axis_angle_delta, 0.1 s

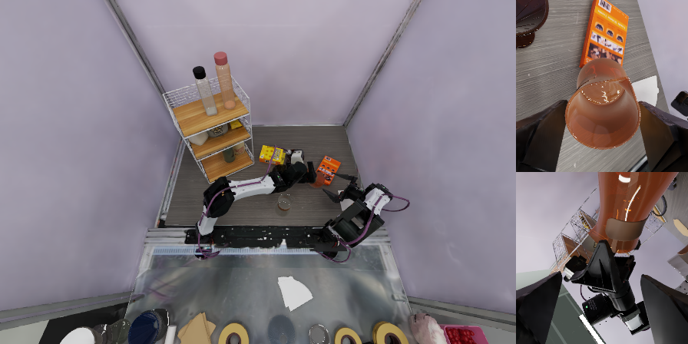R 214 -308 188, 71 62 -34, -65 39 -66, 86. L 273 -214 161, 65 -61 -46, -33 -77 55, 73. Camera -155 16 951, 49 2 -87, 0 -100 -2

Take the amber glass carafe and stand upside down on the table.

right position: 1.1 1.5 0.7; rotation: 0.95 -0.27 -0.16 5.7
left position: 0.3 -0.4 2.6; rotation: -0.89 -0.44 0.12 4.8; gripper: 3.2
